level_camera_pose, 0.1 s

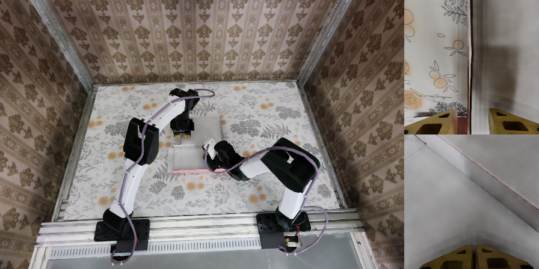R 32 920 448, -54 64 54, 70 0 71, 0. L -80 892 533, -6 100 -8, 100 6 6, 18. Camera 935, 1 86 52, 100 -1 0
R508730362446564554570500571000 L480723383494600492600506506018

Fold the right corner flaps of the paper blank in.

R511735359450571550570500571000 L480721382493599491600507505018
